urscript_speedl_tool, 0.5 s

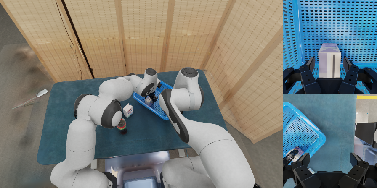R 189 828 449, -1 100 2, 9 3 -100, 85. L 53 1070 661, 0 100 1, 78 0 -63, 61. Camera 1148, -1 83 55, 100 1 0

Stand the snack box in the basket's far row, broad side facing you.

speedl(in_tool([-0.114, -0.034, 0.029, -0.02, 0.01, -0.19]), a=5) # right
rq_move(0) # right
speedl(in_tool([-0.008, -0.006, -0.104, 0.01, 0.00, 0.00]), a=5) # left
rq_move(49) # left
